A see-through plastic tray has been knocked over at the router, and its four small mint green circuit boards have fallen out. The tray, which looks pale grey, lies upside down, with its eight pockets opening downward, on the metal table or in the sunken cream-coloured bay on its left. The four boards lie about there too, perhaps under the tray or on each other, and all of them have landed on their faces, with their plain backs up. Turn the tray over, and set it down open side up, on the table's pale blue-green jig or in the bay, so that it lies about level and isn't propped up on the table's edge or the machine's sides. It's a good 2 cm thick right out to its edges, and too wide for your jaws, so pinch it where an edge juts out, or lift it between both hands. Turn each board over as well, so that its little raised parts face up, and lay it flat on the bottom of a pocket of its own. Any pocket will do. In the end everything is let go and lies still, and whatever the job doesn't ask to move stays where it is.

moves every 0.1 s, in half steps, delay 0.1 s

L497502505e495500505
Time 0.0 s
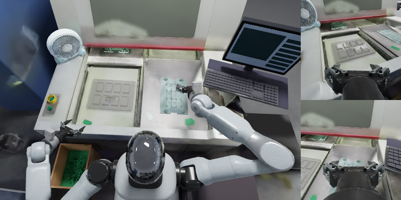C562 R558742411493559581600499509102e622675285 L392776361536556575591498458101e387738217

L489504517501506506500e480498519
L479510536503512512500e460496540
L471516554504516516500e444494562
L467522571502520518500e433490583
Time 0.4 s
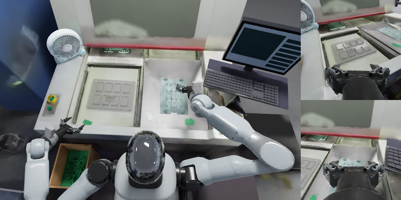C562 R558742411493559581600499509102e622675285 L390777366537557573588504453101e382737223

L464524586501526524500e425486603
L465528598502530528500e425480622
L469530608501534533500e433474637
L473534615498536537500e442470651
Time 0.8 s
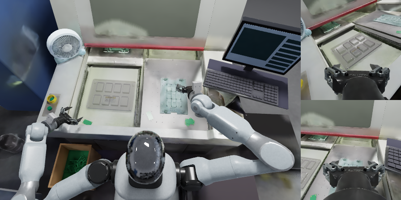C562 R558742411493559581600499509102e622675285 L385782384540563566574520436101e369734244

L479530622499538539500e455466660
L485526621499540539500e472462662
L488522616497538542500e489458658
L491518611495536542500e504458653
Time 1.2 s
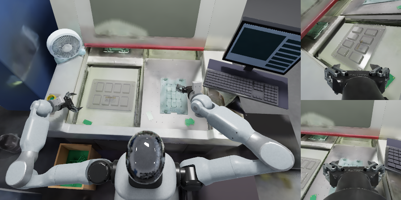C562 R558742411493559581600499509102e622675285 L383788408538575554543537418101e361726276

L498508605497536540500e518460642
L494502592497532540500e527458625
L495498577496526536500e530464606
L498492564497522530500e532470585
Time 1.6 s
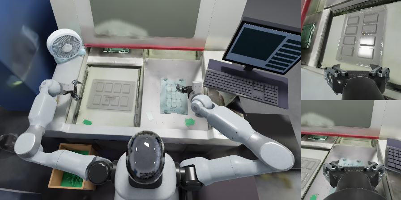C562 R558742411493559581600499509102e622675285 L384790430525587543506543410101e364718305

L497490548499516521500e526478562
L494494528499508513500e516488533
L492498510499502506500e507496513
hold
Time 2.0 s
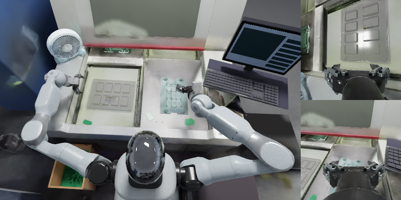C562 R558742411493559581600499509102e622675285 L384789436519589541495542410101e368714315

hold
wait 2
R483502508495486495500 L497506507500500500492
R465504518490470492500 L497512515500500500492
R463498527490466490500 L498514519500500500486
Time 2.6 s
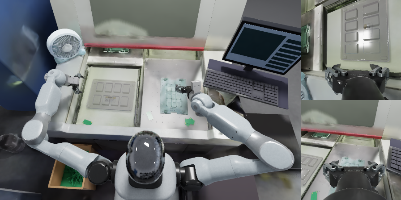C562 R555742411488561578598497517102e621675286 L383789437519589541494542410097e369714316

R467498526490468490500 L498514519500500500490
R465498527490468492500 L498514519500498500486
R465500527490468492500e453454537 L498514519500498500491
R465500527490468490500e440444541 L498514519500500498487
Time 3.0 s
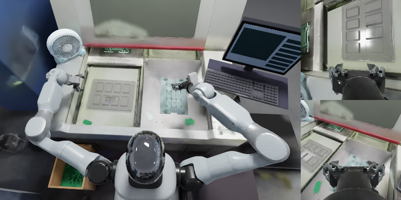C562 R546743415474569568590493542102e617671293 L383792441518589541494542410082e371715320

R471500527491470488500 L496514519500500498491
R472502529490470490500 L494514520500498500486
R465502528490468490500e432462555 L498512519500500500490
R464500531490468490500e417456558 L500512518500500500486
